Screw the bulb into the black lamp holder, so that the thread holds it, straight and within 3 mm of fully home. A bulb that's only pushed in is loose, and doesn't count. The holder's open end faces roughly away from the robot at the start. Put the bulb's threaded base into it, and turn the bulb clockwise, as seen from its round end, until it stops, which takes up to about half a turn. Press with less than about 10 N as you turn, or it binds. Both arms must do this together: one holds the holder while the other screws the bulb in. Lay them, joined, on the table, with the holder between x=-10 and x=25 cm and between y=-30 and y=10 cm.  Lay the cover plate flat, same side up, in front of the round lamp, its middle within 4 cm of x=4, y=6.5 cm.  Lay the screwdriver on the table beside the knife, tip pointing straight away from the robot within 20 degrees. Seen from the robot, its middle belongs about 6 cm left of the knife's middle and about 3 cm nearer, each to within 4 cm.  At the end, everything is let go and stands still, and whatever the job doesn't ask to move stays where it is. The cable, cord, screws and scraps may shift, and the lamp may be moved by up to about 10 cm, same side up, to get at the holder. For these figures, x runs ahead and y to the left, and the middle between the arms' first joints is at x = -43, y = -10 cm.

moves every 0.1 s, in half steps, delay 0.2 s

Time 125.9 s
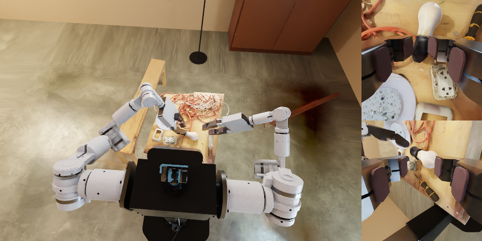C560 R543784397427567513566574492061e634766324 L504801406546588492486499401034e398745372

hold
hold
hold
hold
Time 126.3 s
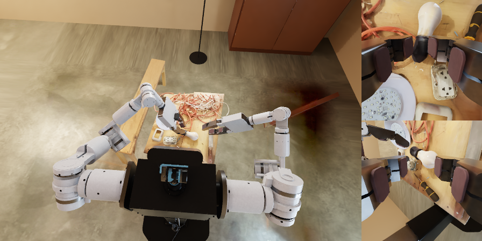C560 R543784397427567513566574492061e634766324 L504801406546588492486499401034e398745372

hold
hold
hold
hold
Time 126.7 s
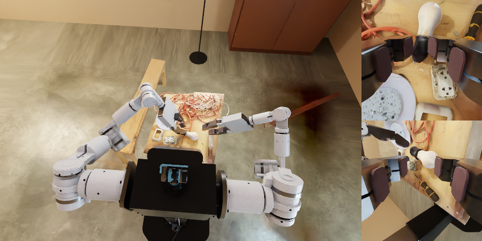C560 R543784397427567513566574492061e634766324 L504801406546588492486499401034e398745372

hold
hold
hold
hold
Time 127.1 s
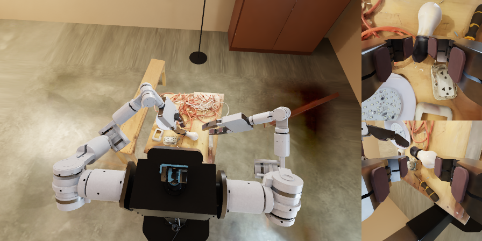C560 R543784397427567513566574492060e634766324 L504801406546588492486499401034e398745372

hold
hold
hold
hold
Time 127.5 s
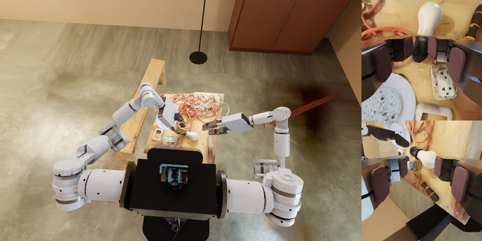C560 R543784397427567513566574492061e634766324 L504801406546588492486499401034e398745372

hold
hold
hold
hold
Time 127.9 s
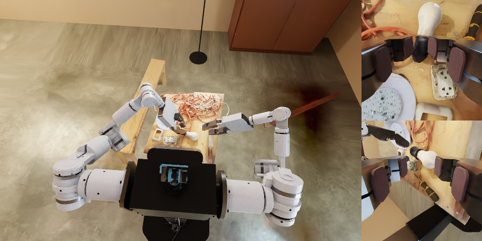C560 R543784397427567513566574492061e634766324 L504801406546588492486499401034e398745372

hold
hold
hold
hold
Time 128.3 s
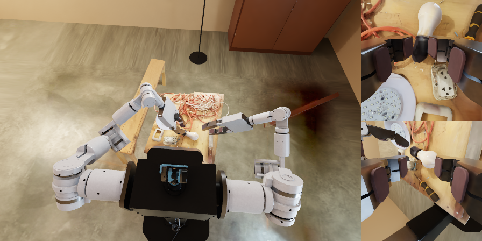C560 R543784397427567513566574492061e634766324 L504801406546588492486499401034e398745372

hold
hold
hold
hold
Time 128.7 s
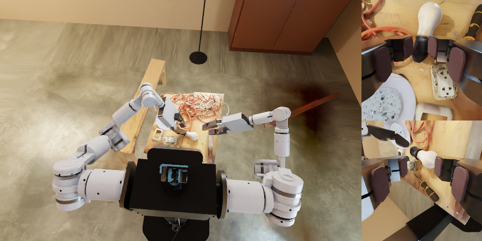C560 R543784397427567513566574492061e634766324 L504801406546588492486499401034e398745372

hold
hold
hold
hold
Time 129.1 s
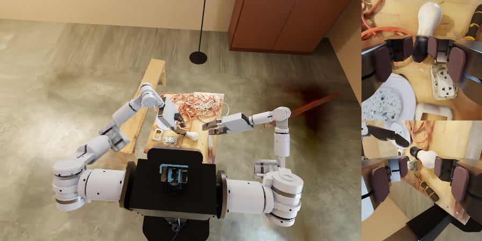C560 R543784397427567513566574492060e634766324 L504801406546588492486499401034e398745372

hold
hold
hold
hold
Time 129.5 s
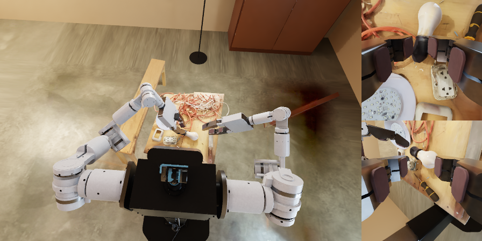C560 R543784397427567513566574492061e634766324 L504801406546588492486499401034e398745372

hold
hold
hold
hold
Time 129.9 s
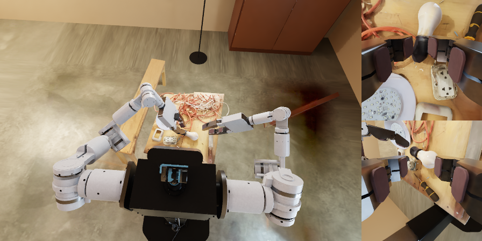C560 R543784397427567513566574492061e634766324 L504801406546588492486499401034e398745372

hold
hold
hold
hold
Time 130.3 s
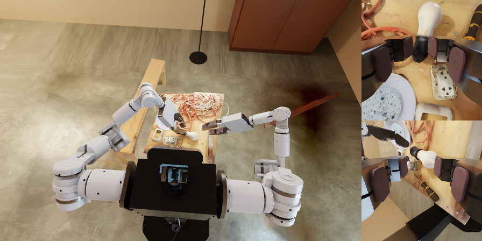C560 R543784397427567513566574492060e634766324 L504801406546588492486499401034e398745372

hold
hold
hold
hold
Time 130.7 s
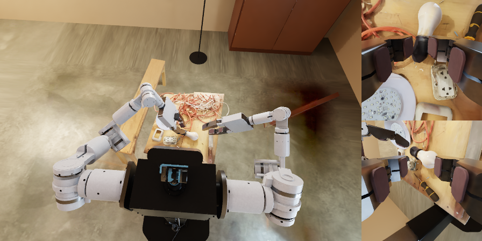C560 R543784397427567513566574492060e634766324 L504801406546588492486499401034e398745372

hold
hold
hold
hold
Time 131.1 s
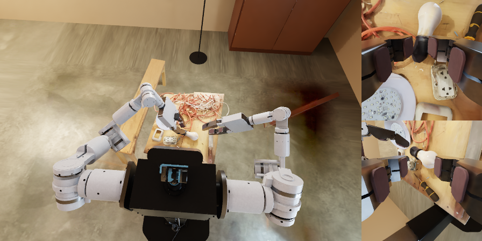C560 R543784397427567513566574492060e634766324 L504801406546588492486499401034e398745372

hold
hold
hold
hold
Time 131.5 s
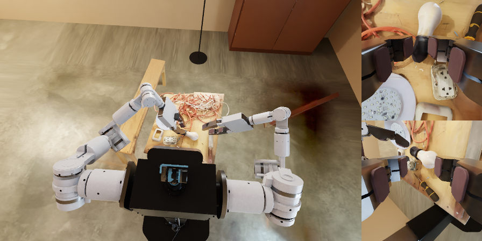C560 R543784397427567513566574492061e634766324 L504801406546588492486499401034e398745372

hold
hold
hold
hold
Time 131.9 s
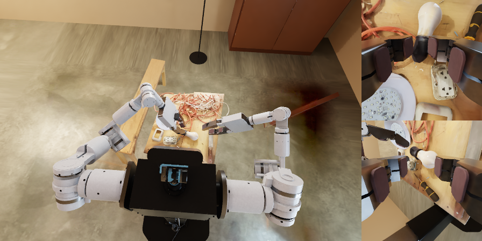C560 R543784397427567513566574492061e634766324 L504801406546588492486499401034e398745372

hold
hold
hold
hold
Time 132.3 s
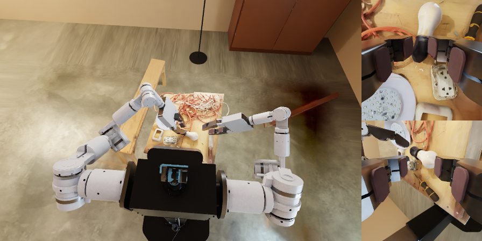C560 R543784397427567513566574492060e634766324 L504801406546588492486499401034e398745372

hold
hold
hold
hold
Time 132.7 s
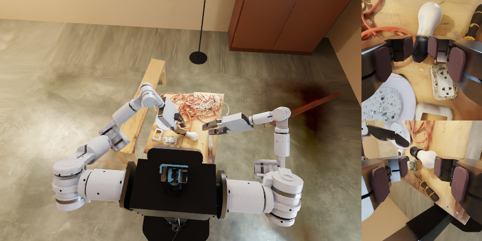C560 R543784397427567513566574492060e634766324 L504801406546588492486499401034e398745372

L500502500501502504529
L502504499502506509529
L503500497502506506507
L502500499502504506500
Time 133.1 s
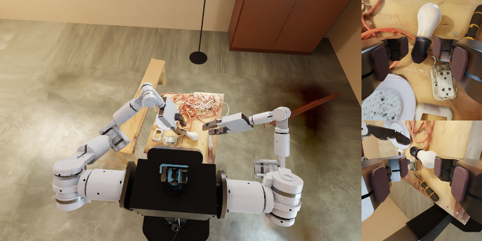C560 R543784397427567513566574492060e634766324 L505801406545589492485499401060e399744372

L502504499505506509500
L502504499503508510500e514466517
L502504499503508510505e514464517
L500504503503506510500
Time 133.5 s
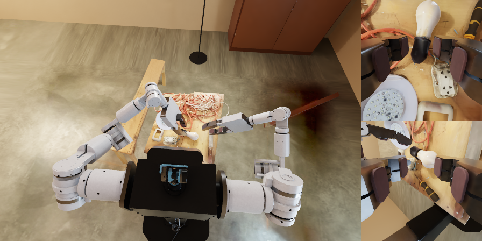C560 R543784397427567513566574492060e634766324 L505802405540591492481500402060e403740374

L503502500502506509500
L502502499505506509500
L502504499505508509500
L502504499503508510505
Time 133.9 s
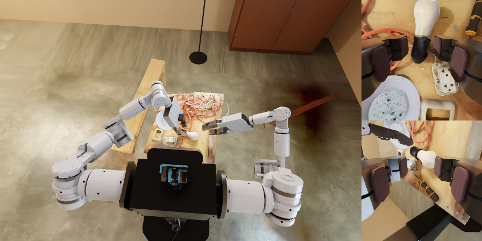C560 R543784397427567513566574492061e634766324 L506803405533594492476500403058e407734376

L501504502503506510500
L503502500503508510500
L502504499503508510500
L502502499504504507500
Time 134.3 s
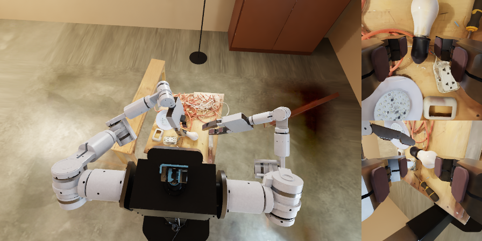C560 R543784397427567513566574492061e634766324 L506804405526596493471501404062e412730377

L500502500502504506496
L500502500502506509500
L500504500502506509507
L503504500504506507500
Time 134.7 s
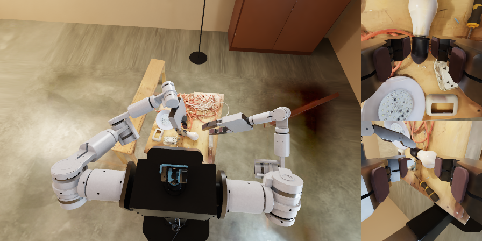C560 R543784397427567513566574492061e634766324 L506805405521598493467501406053e416727377

L500504500504504507500
L500502500502504509500
L500502500504504507505e531496490
L501502502e521506491
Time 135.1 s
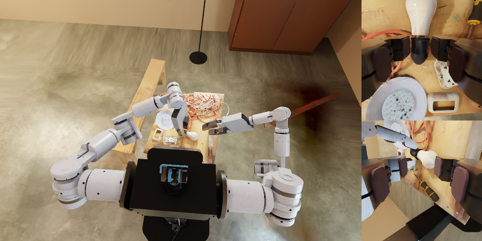C560 R543784397427567513566574492061e634766324 L507806404515599494464500407052e421724377

L502504499500502503500
L499504498
L500506500
L498504501501502502505
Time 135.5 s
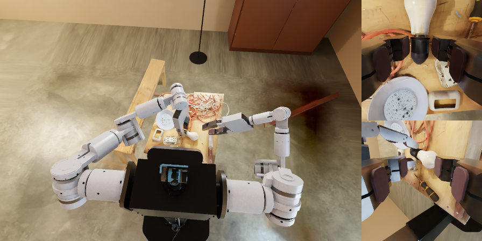C560 R543784397427567513566574492061e634766324 L506807404512599495462500408052e425724375

L498504501501502502505
L498504501
L498504501500502503500
L498504501e513502494
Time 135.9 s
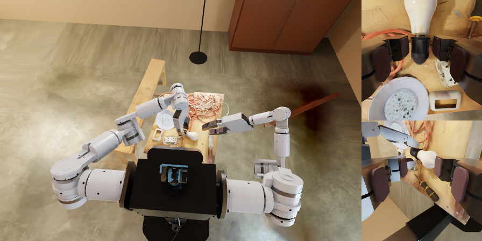C560 R543784397427567513566574492061e634766324 L507807405512599496461500408056e425724375

L498504501501500502505e508508494
L500504500501500502505
L497504500
L497504500
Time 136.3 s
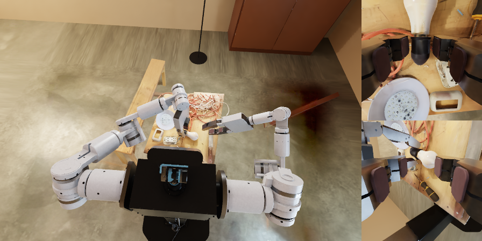C560 R543784397427567513566574492061e634766324 L507808405511599496461500408057e427724374

L498504501
L498504501
L498504501500500500506
L498504501
